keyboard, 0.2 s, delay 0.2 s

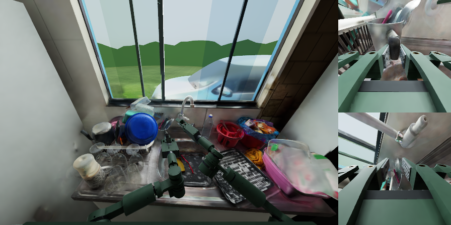R 67 460 617, -45 13 89, 43 90 8, 32. L -16 562 563, -11 35 93, 99 0 12, 23. Base. Camera 631, 0 53 85, 100 0 0

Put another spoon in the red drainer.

R> a6 f6 i1 q1 z2 L> x5
